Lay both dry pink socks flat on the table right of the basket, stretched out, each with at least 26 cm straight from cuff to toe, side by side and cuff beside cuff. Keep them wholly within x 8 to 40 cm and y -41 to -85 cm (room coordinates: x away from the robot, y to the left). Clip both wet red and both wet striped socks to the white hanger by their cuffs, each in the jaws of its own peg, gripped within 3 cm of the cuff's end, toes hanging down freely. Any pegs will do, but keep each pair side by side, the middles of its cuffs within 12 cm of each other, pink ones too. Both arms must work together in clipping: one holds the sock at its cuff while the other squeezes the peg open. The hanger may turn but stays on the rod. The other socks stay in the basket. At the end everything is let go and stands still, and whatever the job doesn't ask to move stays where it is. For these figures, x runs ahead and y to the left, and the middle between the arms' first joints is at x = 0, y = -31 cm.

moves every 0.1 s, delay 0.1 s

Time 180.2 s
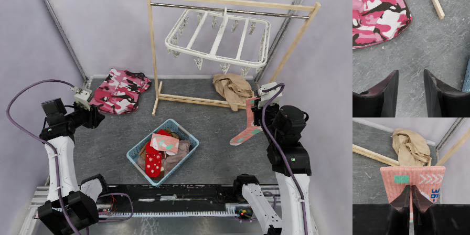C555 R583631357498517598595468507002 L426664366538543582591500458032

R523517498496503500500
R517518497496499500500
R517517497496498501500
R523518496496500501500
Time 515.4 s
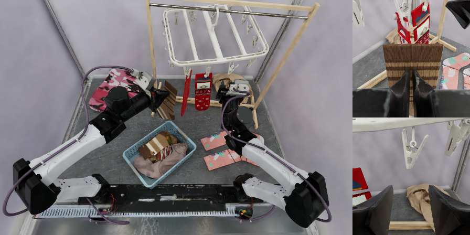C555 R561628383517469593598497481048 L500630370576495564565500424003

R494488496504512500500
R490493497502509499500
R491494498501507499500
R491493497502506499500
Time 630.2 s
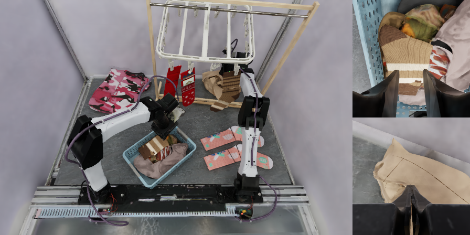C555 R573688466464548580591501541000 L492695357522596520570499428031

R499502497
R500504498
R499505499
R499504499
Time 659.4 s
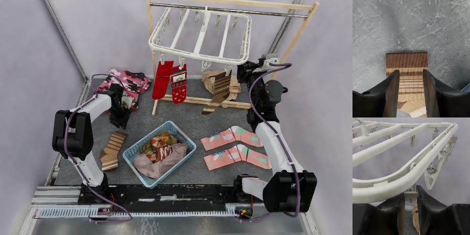C555 R569614398485465593599501517015 L438708378509597521594499466030

R508511490497527499500
R507508489498527499500
R506506487499527499500
R505504486500526499500
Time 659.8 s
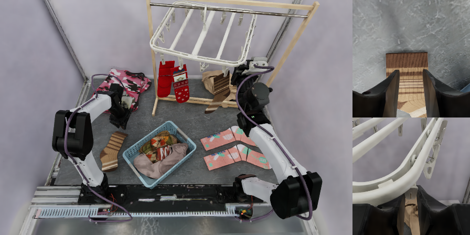C555 R567616396506469595600500493015 L438708378509597521594499466030

R505502487501526500500
R505501488502526500500
R505499488502525501500
R507495489504520501500
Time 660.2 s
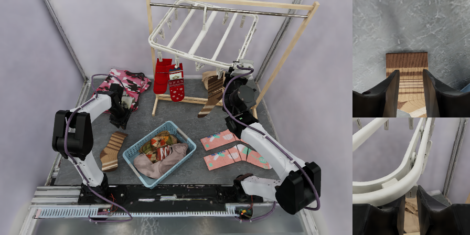C555 R564619394526472592596495471015 L438709378509597521594499466030

R507490489505517502500
R505488489506515502500
R503486490506512503500
R501486489506512503500
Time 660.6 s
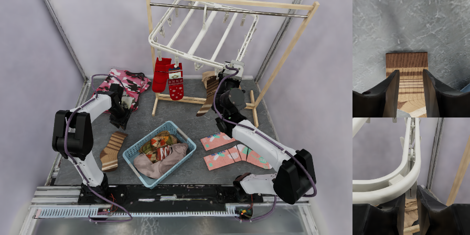C555 R564620392541472587590494456015 L438709377509597521594499466030

R501486489506513503500
R501486490506510502500
R502487493506506502500
R504487494506502501500
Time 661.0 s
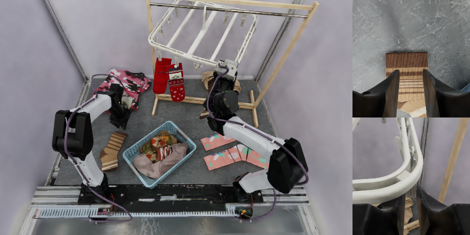C555 R563619390550472582584494446015 L438709377509597521594499466030

R503487495506500501500
R502489496506499501500
R501491497505499501500
R500492499505498501500
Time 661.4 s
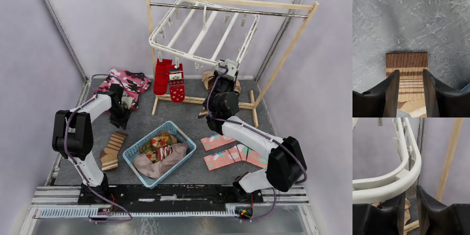C555 R564618389552471580583496444015 L438709377509597521594499466030

R499494500504498501500
R499496500503498500500
R499497501
R498498501
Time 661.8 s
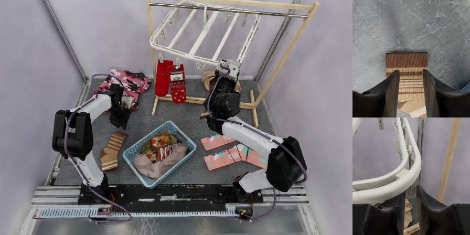C555 R565616389553469579583499444015 L438709377509597521594499466030

R498499501
R498499501
R498500501
hold
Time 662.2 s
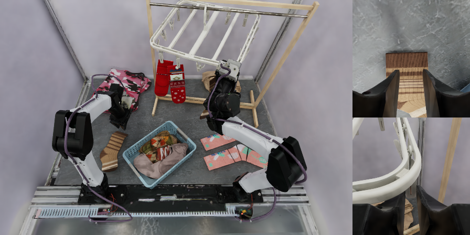C555 R564616389552468579583499445015 L438709377509597521594499466030

hold
hold
hold
hold
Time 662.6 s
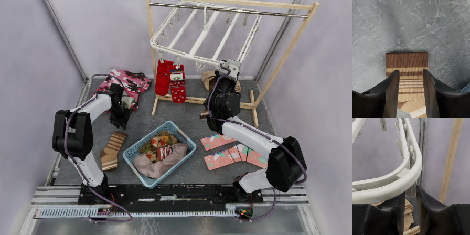C555 R564616389552468579584499445015 L438709377509597521594499466030

hold
hold
R500502501499500500511
R500502501499500500511
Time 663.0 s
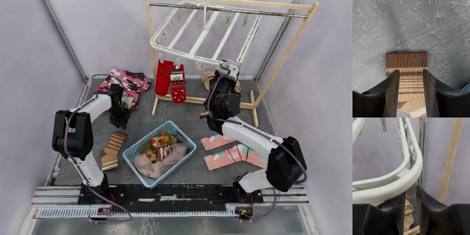C555 R564616389551468579584499445017 L438709377509597521594499466030

R500502500499500500509
R501502500
hold
hold
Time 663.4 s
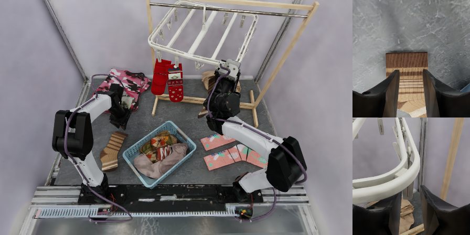C555 R564616389551468580584499446025 L438709377509597521594499466030

R498504494
R494506488498499501500
R492509480497496501500
R493510474496493503500
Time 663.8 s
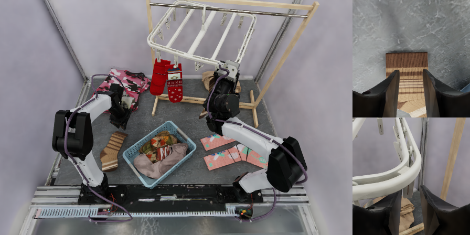C555 R561617388548468582586497449025 L438709377509597521594499466030

R502514470494490504500
R508520471491487505500
R517531481488486505500
R520540492486485503500
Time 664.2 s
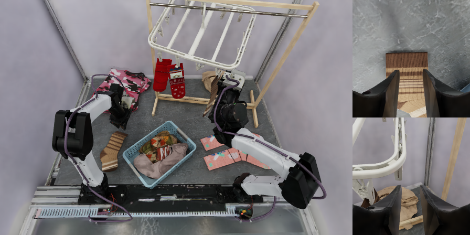C555 R565618376540472588591501459025 L438709377509597521594499466030

R513541504486487500500
R512550510483488499500
R510553511483486499500
R509550510484487499500
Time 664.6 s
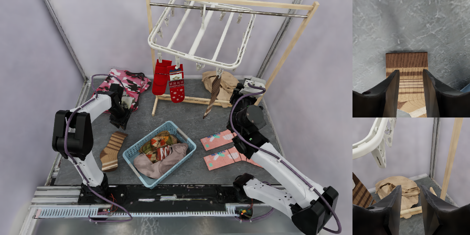C555 R572624375532480593595502468025 L438709377509597521594499466030

R513551510484488501500
R511545510486487503500
R511544512487488503500
R511548515487489503500
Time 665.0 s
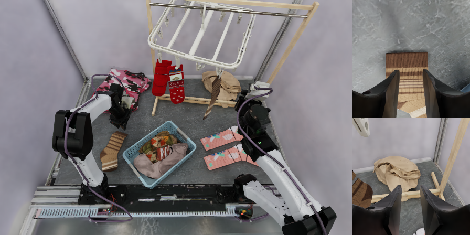C555 R580639376522495597597498478025 L438709377509597521594499466030

R507546516488489503500
R506546519488490503500
R503531515492493502500
R504529516493493501500
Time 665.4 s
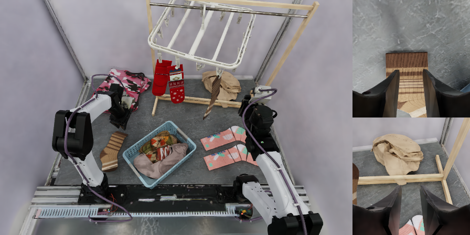C555 R584654380514510599599499486025 L438709377509597521594499466030

R508529516494494501500
R514534518493495501500
R513523516496497500500
R510519519497496500500
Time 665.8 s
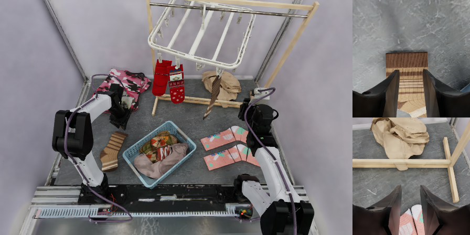C555 R587667383508524597600501492025 L438709377509597521594499466030

R510518522497496499500
R514520525497496499500
R516522533495497497500
R513517540494497497500
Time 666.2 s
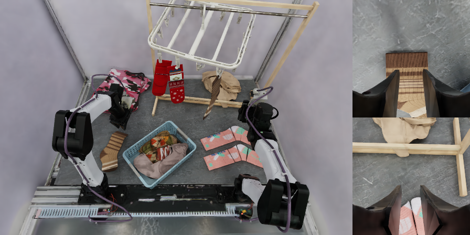C555 R589679387501537593600505496025 L438709377509597521594499466030

R511506542496497496500
R511494549497498495500
R512492551496500494500
R511496546495500494500
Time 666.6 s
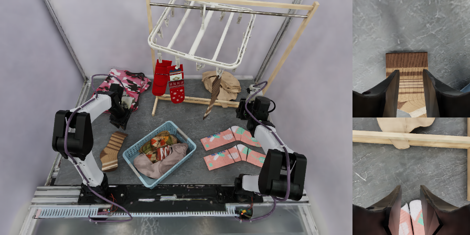C555 R589686397497548588600506501025 L438709377509597521594499466030

R510504545492501494500
R509510543489501494500
R508508541490501494500
R506510543489500494500
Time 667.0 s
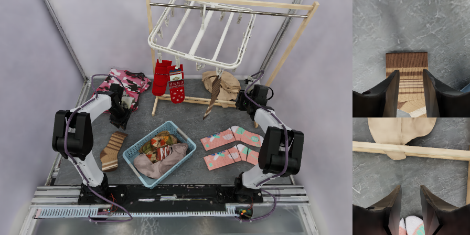C555 R591689410495558581600507501025 L438709377509597521594499466030

R505513542487500493500
R505510538489501493500
R502512539488501493500
R499513536487501493500
